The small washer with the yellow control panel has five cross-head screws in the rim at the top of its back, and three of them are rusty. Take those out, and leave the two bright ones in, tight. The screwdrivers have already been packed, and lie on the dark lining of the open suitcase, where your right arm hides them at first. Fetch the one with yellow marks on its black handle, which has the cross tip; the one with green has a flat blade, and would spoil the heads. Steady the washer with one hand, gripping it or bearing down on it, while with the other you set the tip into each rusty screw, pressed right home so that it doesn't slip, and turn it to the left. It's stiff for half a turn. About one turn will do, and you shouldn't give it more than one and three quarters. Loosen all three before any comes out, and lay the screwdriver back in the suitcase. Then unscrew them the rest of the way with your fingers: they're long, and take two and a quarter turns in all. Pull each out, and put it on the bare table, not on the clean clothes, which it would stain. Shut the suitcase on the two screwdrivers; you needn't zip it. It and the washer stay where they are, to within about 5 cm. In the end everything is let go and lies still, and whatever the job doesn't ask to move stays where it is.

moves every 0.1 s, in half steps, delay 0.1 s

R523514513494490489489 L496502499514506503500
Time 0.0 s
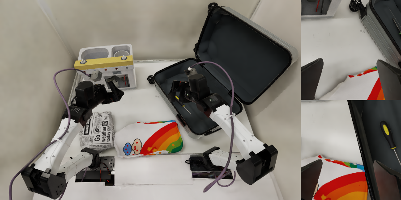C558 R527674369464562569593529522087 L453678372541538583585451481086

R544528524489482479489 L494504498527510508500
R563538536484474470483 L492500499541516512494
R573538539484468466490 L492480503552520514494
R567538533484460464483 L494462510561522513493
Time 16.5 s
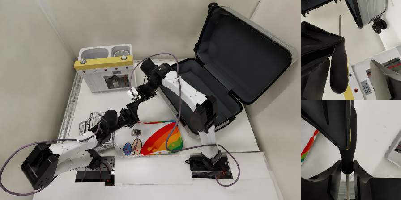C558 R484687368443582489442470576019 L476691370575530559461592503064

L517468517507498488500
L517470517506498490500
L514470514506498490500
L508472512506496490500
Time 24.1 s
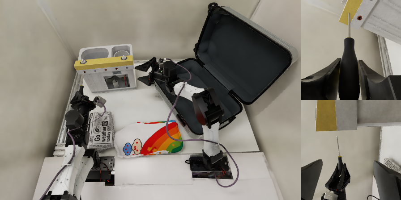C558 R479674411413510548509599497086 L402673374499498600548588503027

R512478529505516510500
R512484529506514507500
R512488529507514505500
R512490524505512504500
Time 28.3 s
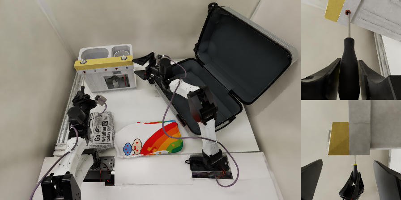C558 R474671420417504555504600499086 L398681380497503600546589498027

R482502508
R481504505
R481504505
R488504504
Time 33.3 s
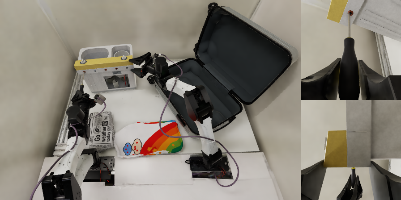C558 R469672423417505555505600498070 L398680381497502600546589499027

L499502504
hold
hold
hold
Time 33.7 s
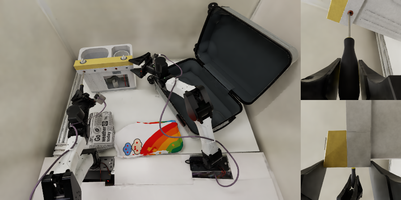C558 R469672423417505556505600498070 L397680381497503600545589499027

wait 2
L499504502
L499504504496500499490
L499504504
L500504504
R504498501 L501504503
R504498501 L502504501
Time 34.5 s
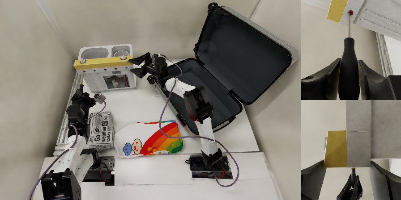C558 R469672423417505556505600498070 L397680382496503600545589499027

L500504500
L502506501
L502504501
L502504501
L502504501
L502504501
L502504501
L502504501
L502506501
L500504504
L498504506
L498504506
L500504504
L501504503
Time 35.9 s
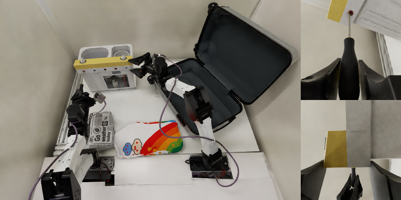C558 R469672423417506556505600497070 L397680382496503600545589499027

L501506503
L501506503
L501506503
L501506503
L501506503
L501506503
L501506503
L501506503
L501504503
L501504503
L500504504496500499490
L499504508
L499504508
L500504506
L501506503
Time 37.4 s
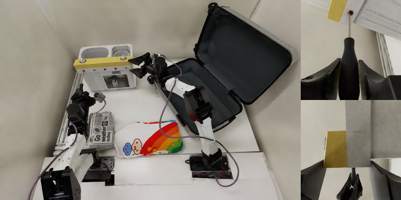C558 R468672422417506555505600497070 L397680383496504600545589498027

L501506503
L501506503
L501506503
L501506503
L501506503
L501506503
L501506503
L501506503
L501506503
L501506503
L500506496
L499506491500500500490
L499506491
L501508492
L500512494
L500512494
L500512494
L500512494
L500512494
L500512494
L500512494
L500512494
L500510496
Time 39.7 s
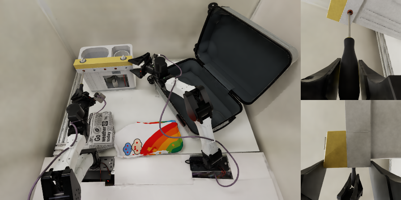C558 R468672422417506555505600497070 L397680382496504600545589498027

L499506497
hold
hold
hold
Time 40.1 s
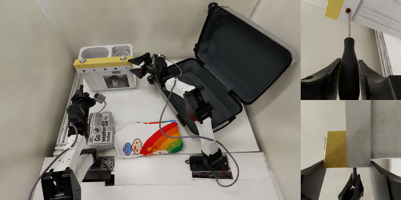C558 R468672422417506555505600497070 L396681382495505600545589498027

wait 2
L501498503
L500496504
L500496504
L500496504
L500496504
L500496504
L500494504
L500494504
L499490502
L499488502
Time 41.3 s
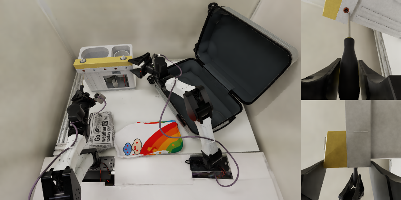C558 R468672422417506555505600497070 L396682382496506600545589497027

L499488502
L499488502
L499488502
L499488502
L499490502
L500494500
hold
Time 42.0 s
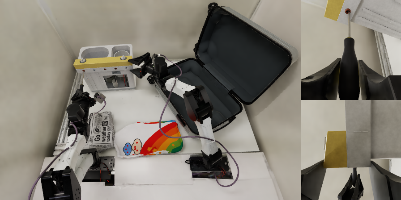C558 R468672422417506555505600497070 L397681382496505600545589497027

hold
hold
L500496500
L500496500
L500496500
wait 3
L499498502
L499498504
L499498504
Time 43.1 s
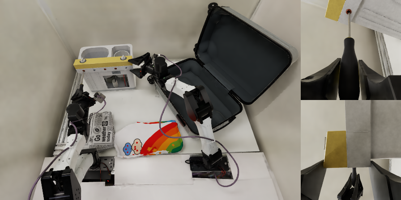C558 R468672422417506555505600497070 L397680382496505600545589498027

hold
hold
hold
hold
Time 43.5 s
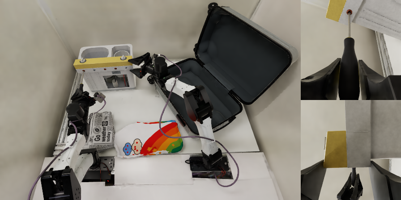C558 R468672422417506555505600497070 L397680383496505600545589497027

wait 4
L502494501
L502492501
L502492501
L500494500
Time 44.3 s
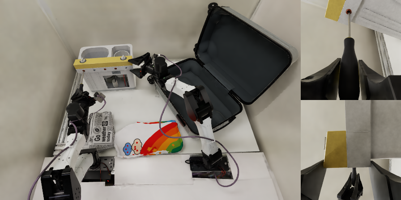C558 R468672422417506555505600497070 L396680383496505600545589498027

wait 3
L502500505
L502500512498500499490
L502500512
L501498509
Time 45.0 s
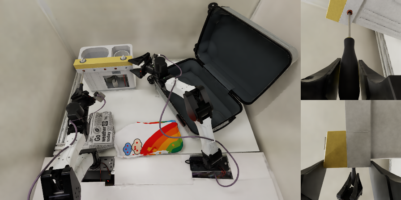C558 R468672422417506555505600497070 L396680384496506600545589497027

hold
hold
hold
L502500501500500483490
L502500501502498467490
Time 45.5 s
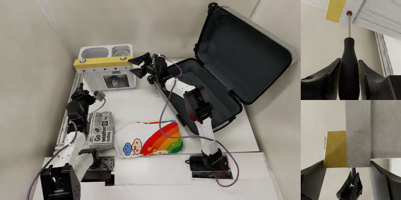C558 R468672422417506555505600497070 L396680384496506600546589497027

L502500501505498450490
L504500501506498440490
L502498501506500436490
L502498501507500434490
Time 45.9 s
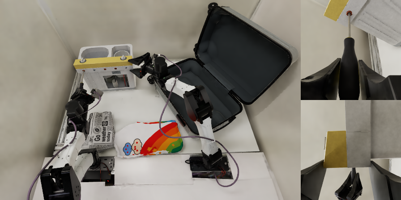C558 R468672422417506555505600497070 L397681384496505600563577499027

L502498501505500433490
L504498501506498431490
L504498500506498429490
L504500500507498428490
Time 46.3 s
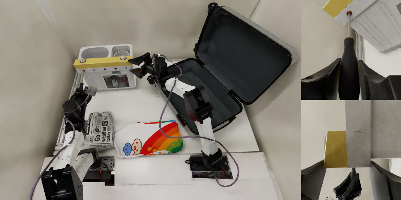C558 R468672422417506555505600497070 L398681384496504600581558501026

L504498501507498428490
L506498502508498426490
L506498500507498428490
L506498500507498428490
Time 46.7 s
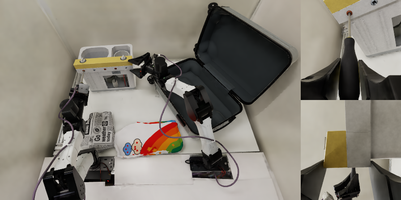C558 R468672422417506555505600497070 L399682384496502600595532503026

L506498502507498428490
L506496502506498425490
L506496502506498425490
L504496501506498425490
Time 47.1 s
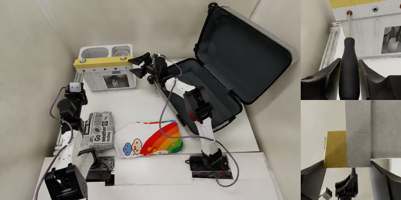C558 R468672422417506555505600497070 L401682384495501600600504505027

L504496501507498428490
L506498502507498428490
L504498501507498428490
L504496501507498428490
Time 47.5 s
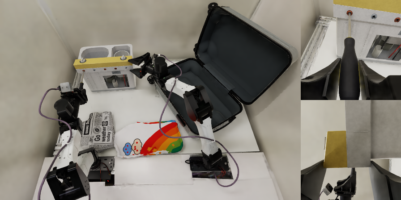C558 R468672422417506555505600497070 L402681385494500600597475506027

L504498501507498428490
L504498501507498428490
L504498501508498426490
L504498501508498426490
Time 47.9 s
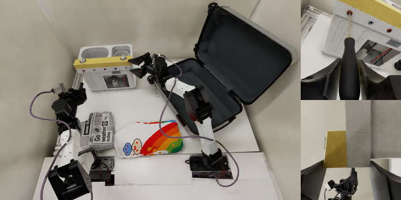C558 R468672422417506555505600497070 L404681385493500600585448506027

L504498501507498428490
L504498501509498428490
L504500501509496428490
L504500501509496428490
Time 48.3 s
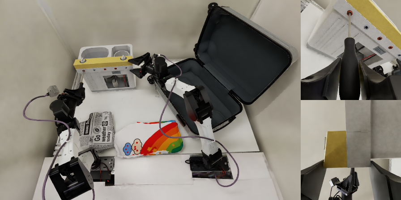C558 R468672422417506555505600497070 L404679385492501600566425506027

L502502501511496429490
L502502501512496427490
L502500501512498427490
L502500501512498427490
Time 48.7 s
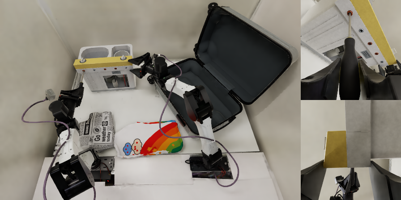C558 R468672422417506555505600497070 L405678385490501599542409505027

L502500501511498429490
L503500499513496430490
L500500500513496430490
L500500500511496429490
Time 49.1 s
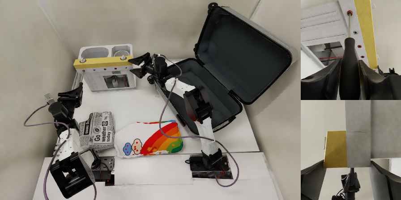C558 R468672422417506555505600497070 L405676385489502599514401503027

L500500500511496429490
L500498500511496429490
L500500500511496429490
L498502499509496428490
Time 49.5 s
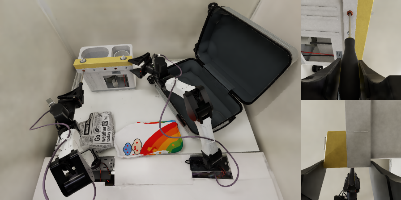C558 R468672422417506555505600497070 L405675385488503599485401501027

L499502497511496429490
L499502497509496428490
L504506480512494447490
L505508465512492464490
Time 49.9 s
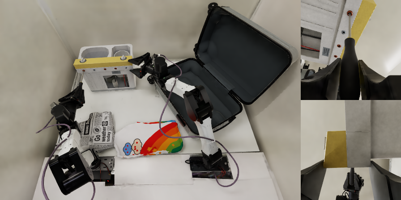C558 R468672422417506555505600497070 L404674385487504599458409498027

L506508464511492478490
L506512464511500494490
L502520473509508506490
L501538477506512513490
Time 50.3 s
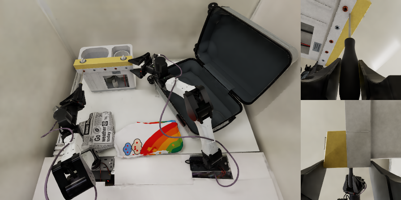C558 R468672422416506554505600497070 L404671381485497599454412490026

L509546478504518517490
L518538481501516558490
L524524484500512599490
L523510485499506633490
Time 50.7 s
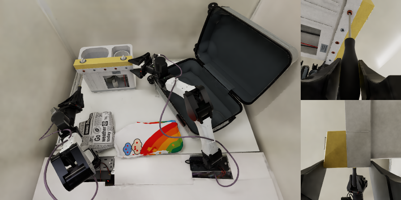C558 R468672422416506554505600497070 L403677379491496599469405493026

L519508490498502647490
L511508494495496655490
L503518497492494656490
L501530498488490655490
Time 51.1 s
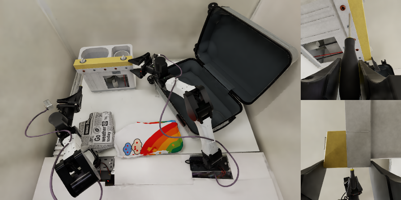C558 R468672422416506554505600497070 L406677378496487599538408490026

L497536501487490654490
L493534502487486654490
L489530500488484655490
L486528499490484657490
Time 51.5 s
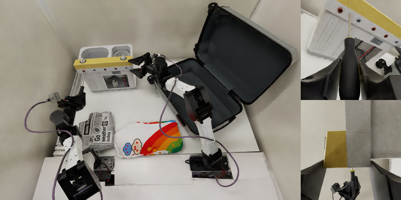C558 R468672422416506554505600497070 L406681378503488599590457492026

L484526498491484658490
L479524498491482658490
L477524497491482658490
L478526496491480658490
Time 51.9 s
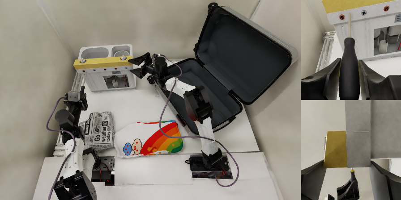C558 R468672422416506554505600497070 L403680379507490599595529496026

L479532494491480658490
L481540493490480657490
L481542493490480657490
L479528498492484617490
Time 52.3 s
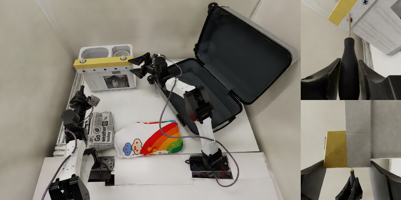C558 R468672422416506554505600497070 L399679379507496600551586500026

L481516503494488575490
L482514508493490540490
L486514509494492521490
L487506510496494511490
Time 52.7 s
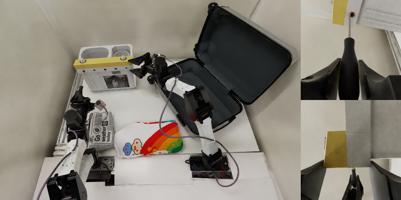C558 R468672422416506554505600497070 L396680380503501600524597498026

L490498509499496508490
L491492505502496505490
L495488502503498503490
L496490500
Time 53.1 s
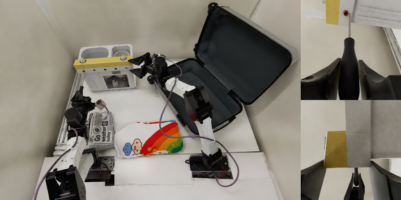C558 R468672422416506554505600497070 L395682381503505600522597495026

L496488499
L496492499
L496494499
L496494499
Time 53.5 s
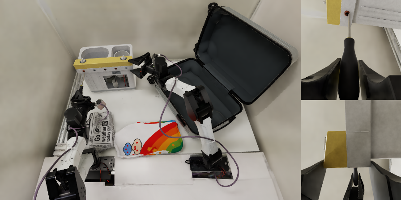C558 R468672422416506554505600497070 L395681381502504600521598496026

L496496499
L496496499
L498496499
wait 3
L500498500
L499498502
hold
hold
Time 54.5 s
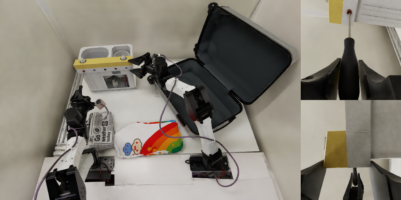C558 R468672422416506554505600497070 L395680381502503600521598497026

hold
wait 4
L499502504
L499500508
L500500506
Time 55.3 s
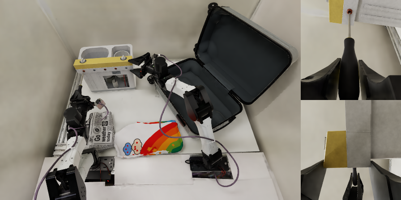C558 R468672422416506555505600497070 L394680381501503600521598497026

L500496504
hold
hold
hold
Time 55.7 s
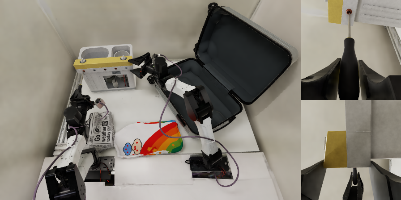C558 R468672422416506555505600497070 L394680382501503600521598496026

hold
hold
L502498505498500499490
L503498510
L503498510
L502500507
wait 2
